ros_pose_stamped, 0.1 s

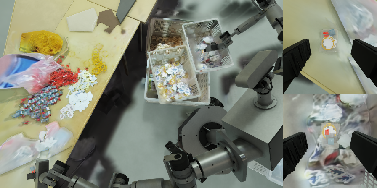R 315 -537 -282, 27 -20 -94, -56 -83 1, 71. L 513 953 83, 43 49 -76, 75 -66 1, 71. Camera 264 393 1024, 15 -16 -98, -72 -70 0
right_pose: {position: {x: 0.3147, y: -0.5374, z: -0.2822}, orientation: {x: 0.942, y: -0.289, z: 0.163, w: 0.054}}
right_gripper: {position: 0.0710}
left_pose: {position: {x: 0.5135, y: 0.9532, z: 0.0833}, orientation: {x: -0.853, y: -0.390, z: -0.316, w: 0.140}}
left_gripper: {position: 0.0711}

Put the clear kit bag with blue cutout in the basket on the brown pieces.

right_pose: {position: {x: 0.3107, y: -0.5350, z: -0.2513}, orientation: {x: 0.941, y: -0.291, z: 0.163, w: 0.057}}
right_gripper: {position: 0.0719}
left_pose: {position: {x: 0.5134, y: 0.9533, z: 0.0831}, orientation: {x: -0.853, y: -0.390, z: -0.316, w: 0.140}}
left_gripper: {position: 0.0716}
